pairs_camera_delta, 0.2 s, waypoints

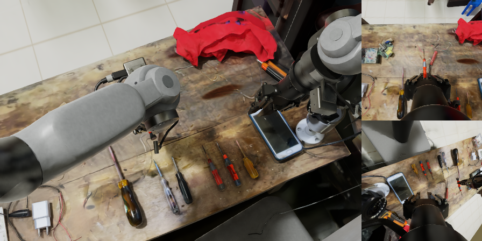R 174 -17 900, -37 37 85, -93 -15 -34, 25. L -77 17 928, -9 20 98, 92 -36 16, 11. Camera 941, 0 -40 -92

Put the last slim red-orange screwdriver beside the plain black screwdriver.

R: position x=+0 y=+0 z=+0 rotation rx=+0.1 ry=+0.0 rz=+0.0 grip=+1 | L: position x=+52 y=+48 z=-11 rotation rx=-0.5 ry=+0.8 rz=+0.7 grip=-11
